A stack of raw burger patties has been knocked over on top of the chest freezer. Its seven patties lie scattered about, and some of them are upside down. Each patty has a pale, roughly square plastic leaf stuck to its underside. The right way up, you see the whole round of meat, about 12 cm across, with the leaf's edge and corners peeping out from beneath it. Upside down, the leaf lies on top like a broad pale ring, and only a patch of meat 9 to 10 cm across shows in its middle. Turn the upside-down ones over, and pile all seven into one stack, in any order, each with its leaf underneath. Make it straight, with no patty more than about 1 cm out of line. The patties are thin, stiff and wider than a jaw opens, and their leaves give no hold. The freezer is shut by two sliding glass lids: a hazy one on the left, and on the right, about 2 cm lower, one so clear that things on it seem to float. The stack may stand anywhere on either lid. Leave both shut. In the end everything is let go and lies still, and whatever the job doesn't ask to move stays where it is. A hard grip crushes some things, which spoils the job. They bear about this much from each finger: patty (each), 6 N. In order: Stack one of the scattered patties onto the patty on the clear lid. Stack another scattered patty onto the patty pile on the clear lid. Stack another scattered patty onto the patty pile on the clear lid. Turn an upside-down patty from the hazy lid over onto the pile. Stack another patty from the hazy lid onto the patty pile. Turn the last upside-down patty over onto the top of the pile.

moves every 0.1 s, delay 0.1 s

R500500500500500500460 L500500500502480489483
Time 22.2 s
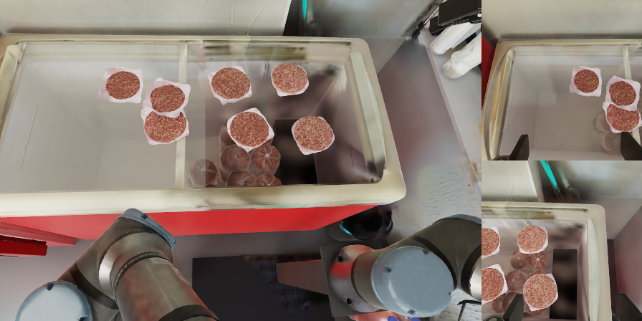C569 R587585344495588547600501509088 L408582325493587549599502510088

R500500500500500500460 L500500500503459477483
R500500500500500500460 L500500500505440466483
L500500500506427459490
R500500500500500500460 L500500500506421456495
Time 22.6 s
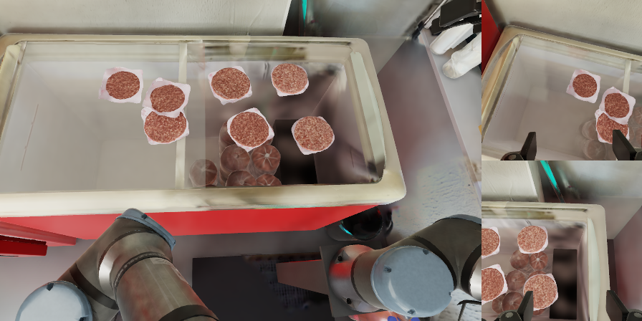C569 R587585344495588547600501509056 L408582325494587549589483543071

R500500500500500500470 L500500500507417454500
R500500500500500500479 L500500500507414452500
R500500500500500500479 L500500500507412451500
R500500500500500500494 L500500500507409449500
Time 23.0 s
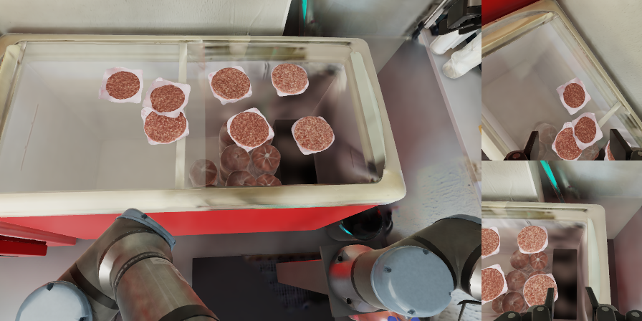C569 R587585344495588547600501509026 L408582325493587549537457582071

L500499500507406448500
L500499500508403446500
L500499501508401445500
L500499501506418454500
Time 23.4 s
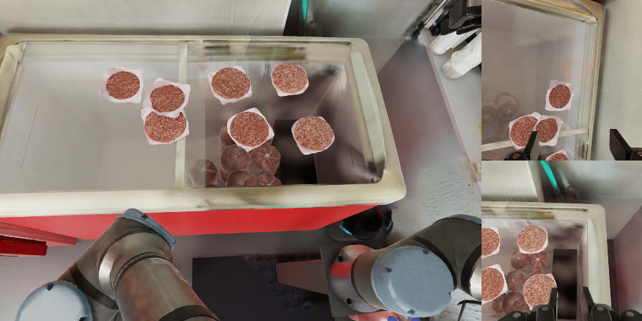C569 R587585344495588547600501509026 L408582325493587549460453579071

L500499501505436464500
L500499501504454474500
L500499501502471484500
R496505502499499500500 L500500500501484491500
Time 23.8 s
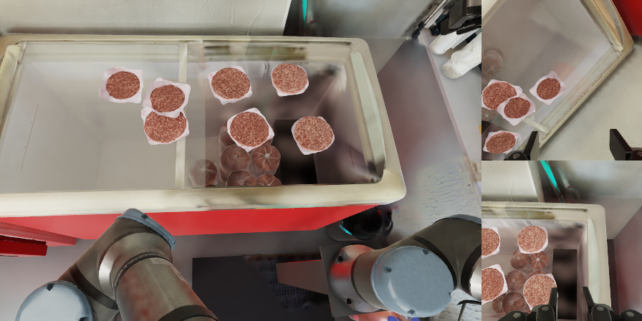C569 R587585344495588547600501509026 L408582325493587548422465552071

R485520507495496501500 L500500500501492496500
R470543513490491503500 L500500500500497498500
R451570518483485505500
R436597519477479509500
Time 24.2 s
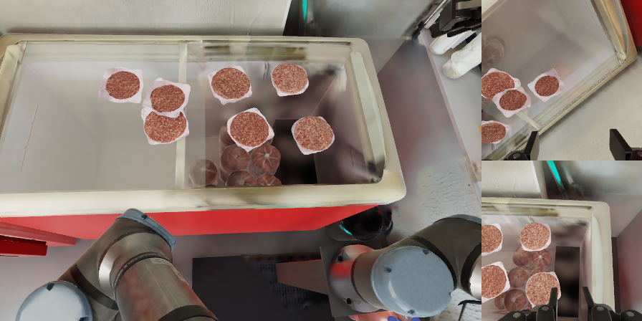C569 R583591346491590542599503514026 L409582325493587548418468547071

R424621515471475513500
R439599510477480511500
R436611502474478515500
R434619492473478518500
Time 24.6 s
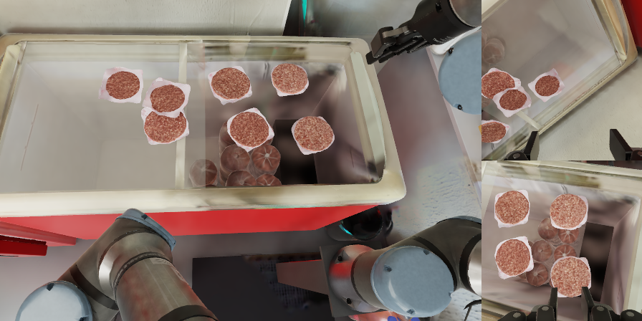C569 R566617350477595520594517530026 L409582325494587548418468547071

R448595490478482516500
R445604480476482520500
R446606470474482524500
R446609461473483528500
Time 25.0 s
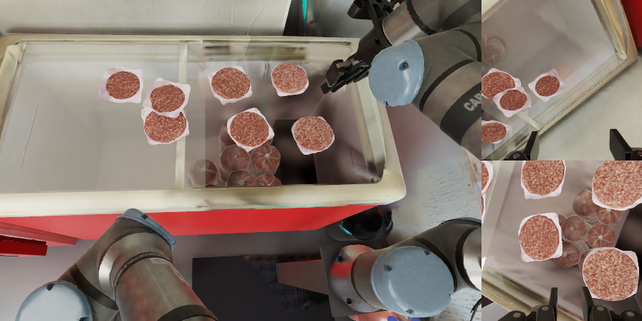C569 R552642347461592495584537539026 L409582325494587548418468547071

R459585466478487523500
R463578462479490524500
R468568460481493524500
R471561459482495524500
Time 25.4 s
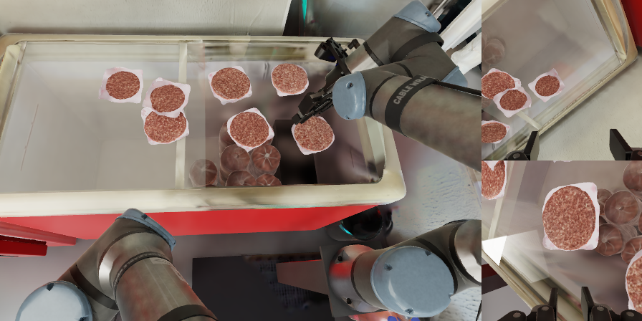C569 R541664338445579473569561538026 L409582325494587548418468547071

R476551462485496522500
R482537470489498518500
R489523480493499512500
R494513488496500507500
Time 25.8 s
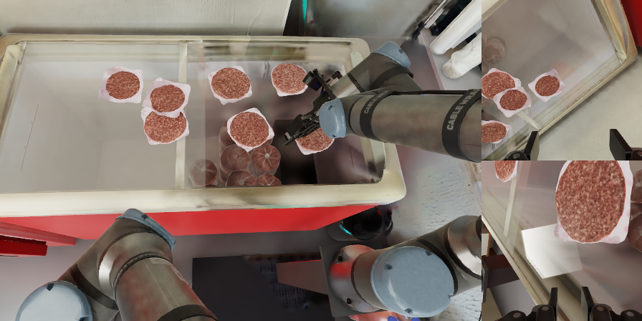C569 R536676330434565462556576532026 L409582325494587548418468547071

R497507494498500504500
R499503497
R500502499
hold
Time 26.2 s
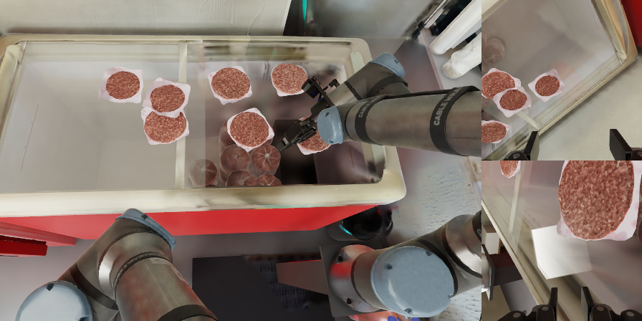C569 R535677328432562461554579531026 L409582325494587548418468547071

hold
L501501503
L504505510499503499500
L509512521496507498500
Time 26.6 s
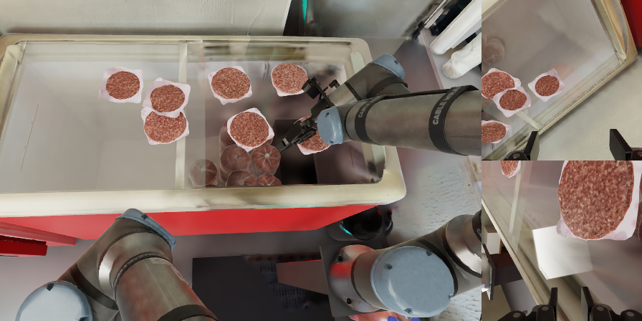C569 R535678328431561461553579531026 L409582325494587548418468547071

L516522535493512496500
L527533549490517495500
L540546563486521494500
L558560574483525494500
